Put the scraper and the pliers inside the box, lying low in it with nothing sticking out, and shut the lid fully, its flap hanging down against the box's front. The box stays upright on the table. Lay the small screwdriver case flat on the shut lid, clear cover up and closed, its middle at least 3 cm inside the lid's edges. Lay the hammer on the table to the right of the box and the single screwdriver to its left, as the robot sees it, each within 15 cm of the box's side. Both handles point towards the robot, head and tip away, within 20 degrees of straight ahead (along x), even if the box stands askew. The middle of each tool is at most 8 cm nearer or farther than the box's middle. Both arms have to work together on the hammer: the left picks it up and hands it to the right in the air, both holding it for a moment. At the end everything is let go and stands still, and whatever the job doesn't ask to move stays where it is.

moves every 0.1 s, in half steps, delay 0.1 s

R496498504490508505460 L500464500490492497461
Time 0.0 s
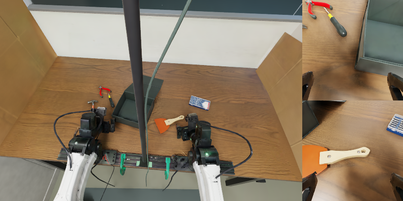C555 R548689337480557580597502522092 L441693345516560578599493485091

R491498509481518510460 L500428498479486492461
R485492519465538519478 L486386529467470487481
R488472529460562523500 L473364566461456483500
R491462541458582525500 L456410608457450483500
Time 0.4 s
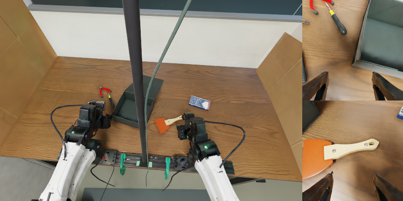C555 R543691337482573566598511515049 L440680347513575565599487496052

R494462547462596523500 L443456637461448485500
R490460551468604521500 L438488649465450489500
R486462549471606516500 L438490655469452492500
R480462550479608512500 L435486662476450496500
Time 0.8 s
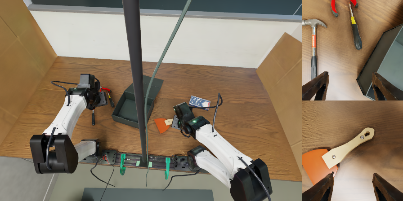C555 R540689342507591541592510462049 L431678373502592539594485529052

R476462550483610507500 L431486662476448500500
R472464552490608503500 L426492656474446504500
R470466553494606496500 L424494656475444508500
R473472544502588494500 L432494634483450511500
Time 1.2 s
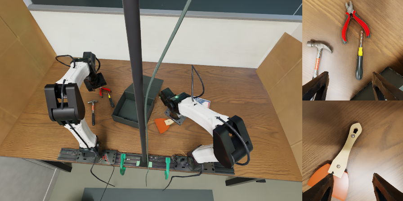C555 R535686348526595517562497421049 L423679399494598519584495553052

R477478540507574493500 L441494613489456513500
R486482527512548495500 L457490566497470510500
R492486523512528497500 L469490539505480510500
R497486514510514499500 L477488516504488506500
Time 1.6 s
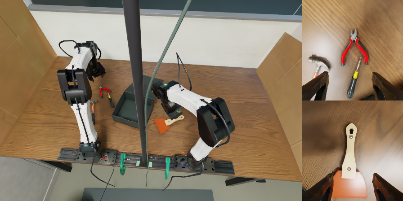C555 R533685351531595510541497409049 L419680409489599513577501564052

R497488514508506497500 L481490510504490506500
R497488512508504497500 L483492511504492504500
R497488512508502497500 L483494509502494504500
R499492510506500498500 L485494509502496504500
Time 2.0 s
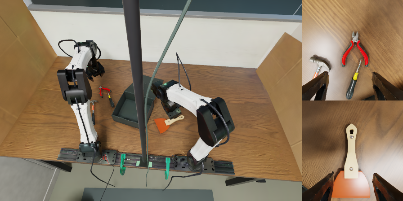C555 R533684352531594512539499408049 L417678410487598514575501566052

R500494506 L490500505
R500496504 L496504500
hold
hold
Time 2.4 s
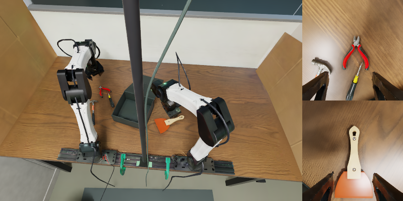C555 R533683353532594513539500408049 L416679410486598514575501566052

hold
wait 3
R504536500 L498528506
R508572501500502500500 L499556510
R520614494496502498500 L497602514
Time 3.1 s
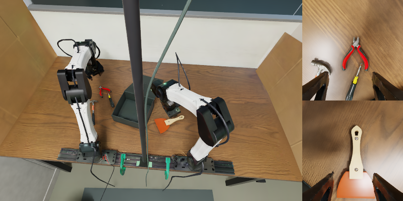C555 R532686355530594517539504408049 L416679413486597517575499566052

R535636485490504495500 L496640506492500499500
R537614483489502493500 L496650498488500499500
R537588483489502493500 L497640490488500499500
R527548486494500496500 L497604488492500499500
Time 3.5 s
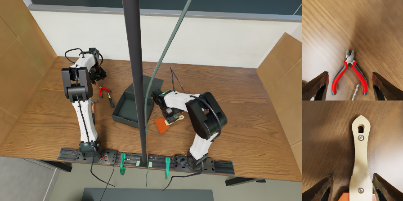C555 R534705355531594515538502408049 L415701416486598516575500566052

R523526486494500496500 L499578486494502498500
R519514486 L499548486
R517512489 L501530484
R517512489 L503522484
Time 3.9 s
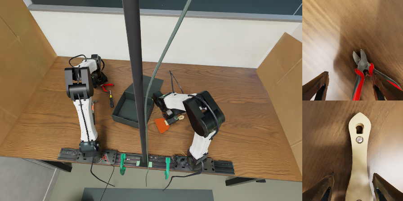C555 R534707354532594514539501408049 L415708417486598516575500567052

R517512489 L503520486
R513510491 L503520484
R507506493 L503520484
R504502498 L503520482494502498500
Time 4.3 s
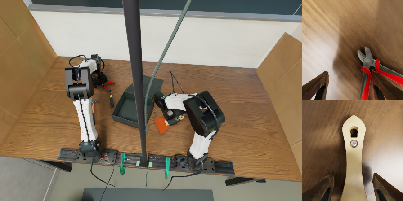C555 R536708353533594512538499408049 L415708417486598516575499567052

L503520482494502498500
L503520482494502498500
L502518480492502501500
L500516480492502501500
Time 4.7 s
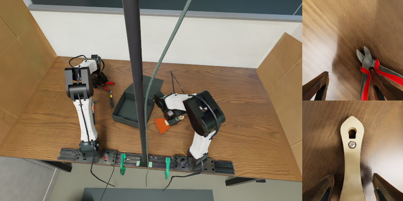C555 R536708353533594512538498408049 L415708417486598517575499567052

R500500500500500500460 L501492488492500501500
R500500500500500500460 L500468494492500501500
R500500500500500500473 L505440512494480500500
R500500500500500500474 L508414546506460502500
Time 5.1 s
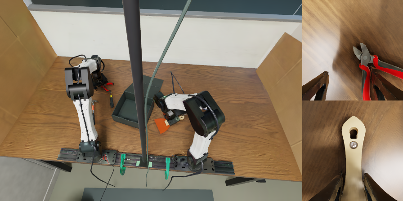C555 R536708353533594512538499408027 L415706413487599507574505567052

R500498500500500500474 L511406561514438503500
L517412559514426505500
R500468500500484504490 L524432550512430505500
R498436500501466510490 L526446546514438505500
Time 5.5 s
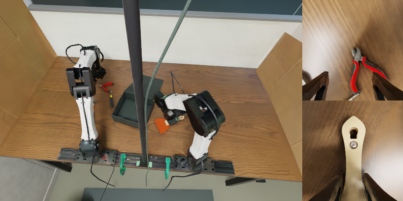C555 R537707353532594512541498409027 L416693420483599502546506589052

R475398510505440516490 L521464534514458505500
R448374522508420521490 L514476527514474503500
R409380535510408521490 L511482515510486503500
R376386550514402521490 L513484511508494501500
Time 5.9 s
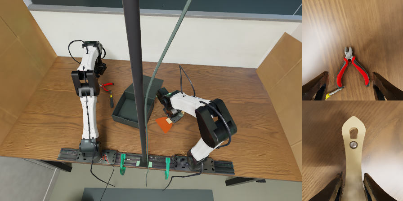C555 R532691356520595524570503429027 L416691423482598503533503594052

R357396547517400517490 L513484511506496502500
R353398542519400513490 L513484507
R351410540523402508490 L513486511
R345422544529402506490 L509492507
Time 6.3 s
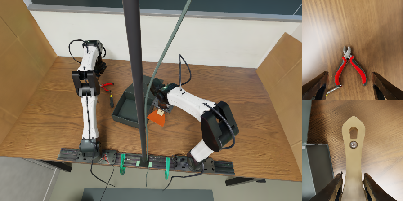C555 R514678363502592538593512465027 L417689424481598505532502595052

R341450545532402499490 L504496504
R341464541534404493490
R341478539537408489490
R341486539541410489490
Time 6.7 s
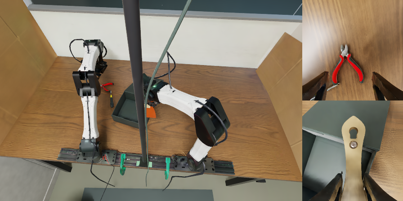C555 R488675373481582553598512518027 L418689425481598505532501595052

R360488533539422487490
R380488526535434487490
R419480512523454492490
R448472502516472497490
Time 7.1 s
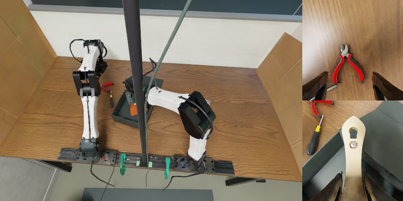C555 R475678377471577558589500545027 L418689425481598505532501595052

R464468499508484503490
R466466499507488507490
R466466499507490507490
R466468499505492510490
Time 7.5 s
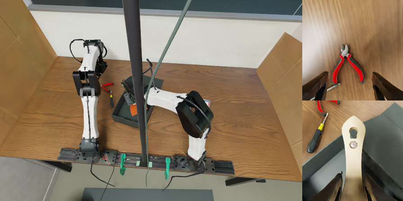C555 R473677378470575558587497549027 L418689425481598505532501595052

R472474496503494508490
R484486495500496506490
R492496497
R496498496
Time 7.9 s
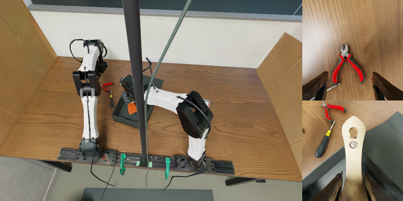C555 R470675377467574559586498551027 L418689425481598505532501595052

hold
hold
hold
hold
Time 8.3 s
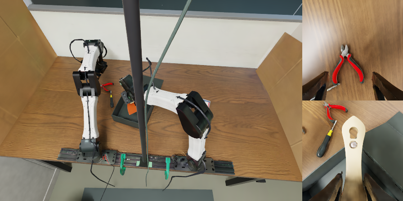C555 R470675377466574558586499551027 L418689425481598505532501595052

hold
R506528500 L497530488500494500500
R510558497 L496558476500486500500
R523596482496500494490 L493584462496482500500
R534624467489500489490 L491574467502482500500
R531620465489502489490 L491544483506486502500
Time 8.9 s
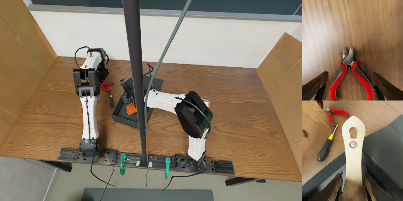C555 R470683377463570561586501551027 L418709421481598500527505596052

R529610466491500489490 L493520491506492502500
R526594474487500485490 L492500495506494502500
R525586484480498481490 L493500491504494502500
R522576496472496476490 L493498489
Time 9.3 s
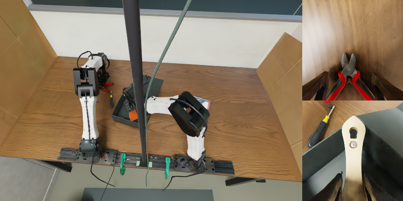C555 R472696373467577555585499553027 L418710421481598503525502597052

R515564509466492475490 L493498489
R502542524466492479490 L493498489
R502536530468490480490 L493498489
R502536526471490482490 L493498491
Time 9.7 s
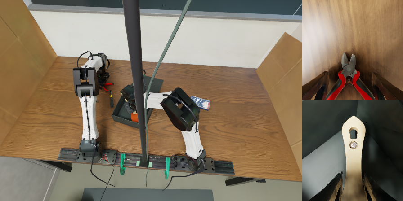C555 R472702375477589540583497556027 L418710421480598504524501597052

R506540520471490484490 L493498493
R507530513481492491490 L496498494
R509520509490496497490 L496498494
R510512503494498498490 L496498496
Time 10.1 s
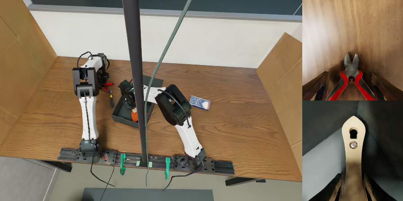C555 R471705377480594529580498560027 L418710420480598503523502597052

R510512503 L496498498
R510512503
R510512503
R510512503
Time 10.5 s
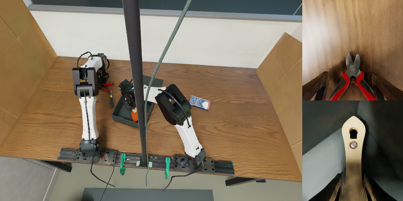C555 R472706378480594528580499560027 L417710420480598503523502597052

R510510501
R506506500
R504502500
hold
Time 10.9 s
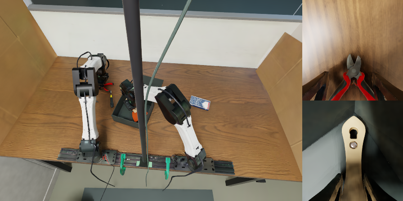C555 R472706378480594527580499560027 L417710420480598503523502597052

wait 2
R502500500500500498516 L500498502500502498460
R502500500500500498516 L500498502500502498460
R500466502503516514514 L502498502500502498469
R498432502504530528500 L508498503500502498472
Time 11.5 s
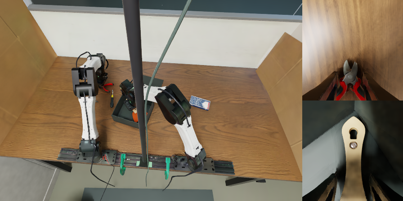C555 R472706378480594527580500560042 L416710420480598503522502598028

R504384502504548550500 L510498503500502498472
R510340501501562566500 L508498505502502498472
R531334510498568578500 L509462507502506500490
R555356514493568585500 L508426505502508500490
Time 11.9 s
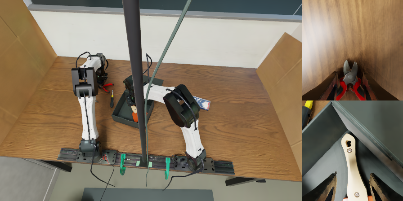C555 R475685382459582541590527534042 L416709418480598499523505597028

R596412516479564584500 L532386495506512500490
R620452519471558585500 L555362486512514501490
R630484520465550589500 L589358463514516501490
R628500516463542591500 L614370445516518501490
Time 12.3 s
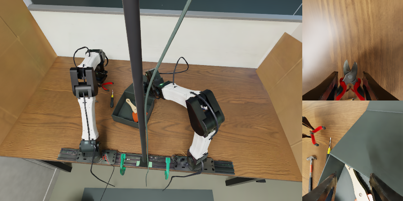C555 R494677390445564553578562505042 L422694414480598501529505596028

R619522509461532595500 L624404420508516499490
R609536503460524598500 L621430408502510500490
R582570497457512590500 L621456404502508500490
R559610489450502580500 L623468402504506500490
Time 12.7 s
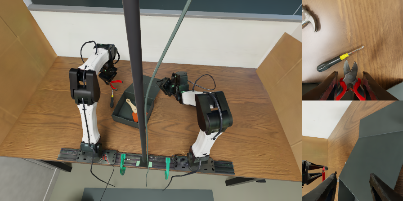C555 R518680401433537564539591489042 L443680400481598505541503591028

R508620473454494556500 L625486402504504500490
R473610468465492535500 L625502402504502500490
R465564469478492520500 L613538409504500502490
R472532470485492511500 L604568416504500502490
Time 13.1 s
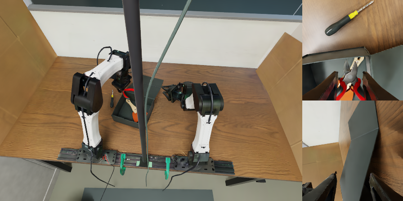C555 R521698401426530560518595474042 L465680382482598506549504587028

R480508476491494507500 L564602447504494502490
R482502477494494504500 L528624470504492502490
R484504479496496502500 L501610486502490502490
R484504479496496502500 L491596487496492506490
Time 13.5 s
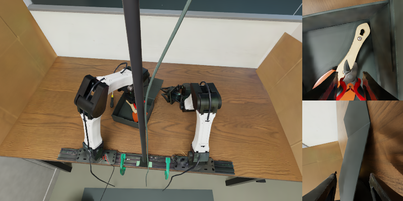C555 R520698400425530558516595472042 L475697376484598510550499587028

R486504481 L491562491496494506490
R491500489 L491538493496494506490
R496496494 L494520494498496504490
R500494498 L496518498
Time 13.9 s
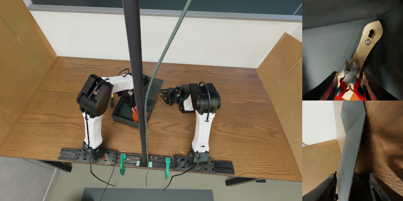C555 R518700398424531557515594470042 L474702375483598509549501587028

R500494500 L496518496
R500492502 L496518496
R500492502 L494516496
R500492502 L496512498
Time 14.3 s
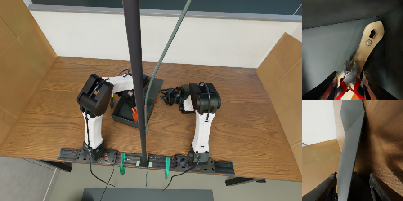C555 R518700398424531557515594469042 L474704375482598508548501588028

R500492502 L498506500
R500492502
R500494502
R500494502
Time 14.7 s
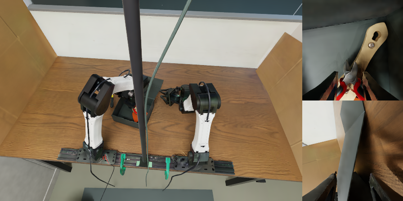C555 R518699398424531557515594470042 L473705375481598508547502588028

R500494502
R500496502
hold
hold
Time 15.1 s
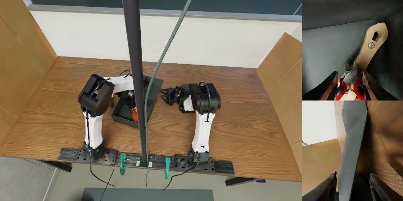C555 R518699398424531557515594470042 L473705375481598508547502588028

hold
R477504508500500500494 L500500500500500500514
R453506514500500500494 L500498500500500500512
R436508523502500502500 L504466498500500500510
R437510537502502502500 L508432495
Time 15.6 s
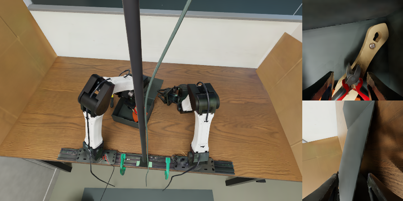C555 R509696398421527554516596475037 L473704374479598506547505588039

R467496539515496509500 L486390503500510496500
R491474533529486516500 L471360516503520490500
R504460520543476511500 L428368526503536484500
R502460506548466504500 L390392533500548480500
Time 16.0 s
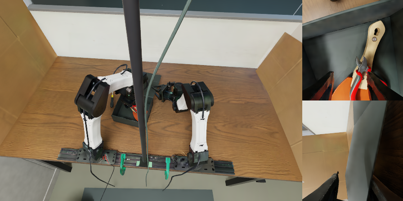C555 R506690402416513553511599492037 L467691373479598504552508585039

R502466494554462492500 L363426523493562483500
R501472488559462483500 L358448511489572485500
R499474482566466477500 L358472501487580485500
R498470478572470474500 L357486495487582483500
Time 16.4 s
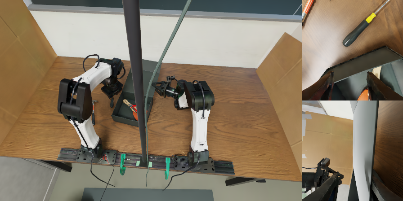C555 R505684401408504540514597522037 L441682378487599503570507571039

R496462474578478472500 L359500495489584483500
R496446474586484473500 L363508499490584481500
R494442470592492473500 L386514499493578483500
R495454466590498473500 L404518508495570482500
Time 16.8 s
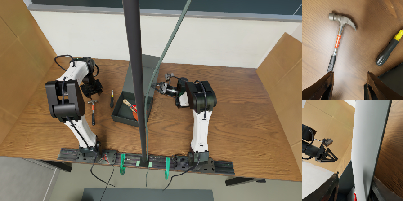C555 R504678396406504533523579557037 L415685375494600497589507545039

R493460466586504471500 L447500518503552488500
R492458471584508469500 L478486524509536491500
R492444475584512469500 L498478522511522493500
R494432478584514471500 L498478522510512495500
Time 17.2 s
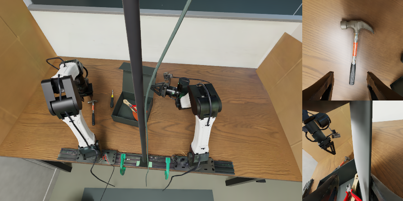C555 R503670389406503533531547583037 L409688374498600494596504526039

R494444472584512473500 L498478520510506495500
R491466465580508474500 L498480520510504495500
R488496453576502472500 L497486512506502496500
R486508447576498472500 L498492504
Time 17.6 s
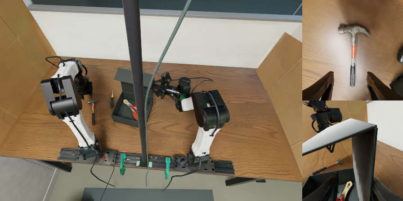C555 R500660381406500534534504594037 L408686377499600498597502523039

R483518441578494472500 L500494502
R481526439578492472500
R481540439576490468500
R481548437576488466500
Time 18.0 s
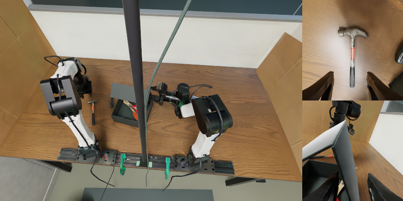C555 R497663370404501528526464590037 L408685377500600499597500523039

R483558443577488464500
R486564447579490462500
R491572457579492460500
R495572464581494459500
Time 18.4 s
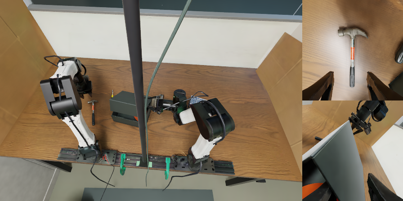C555 R493672359403510521508432573037 L408685377500600499597500523039

R506568475577496462500
R517566481573498464500
R529550488560502473500
R537538489546502478500
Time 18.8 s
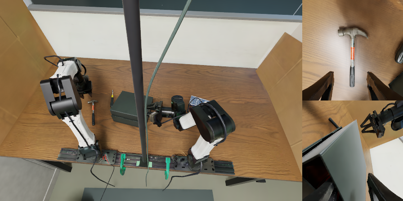C555 R495681353404519522492411544037 L408685377500600499597500523039

R546514492531504486500
R554498496521504490500
R542462503511504493500
R525434508504502496500
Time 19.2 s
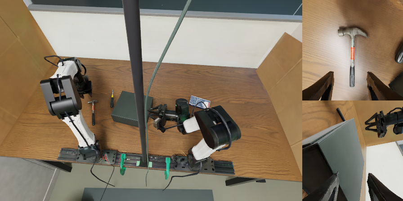C555 R502680350407525526486408536037 L408685377500600499597500523039

R531440562491518489500
R546458623480534481500
R566494653468550474500
R581518662462558471500
